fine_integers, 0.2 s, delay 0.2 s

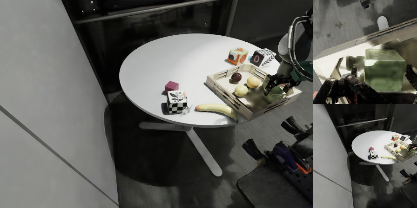R 405 -144 39, 0 0 -100, 37 93 0, 78. Camera 141 525 527, 66 -25 -71, -41 -91 -7
40515,-14373,3856,-5925,-30813,19,7761

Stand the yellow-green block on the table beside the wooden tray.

40562,-14392,3730,-5919,-30828,12,7408
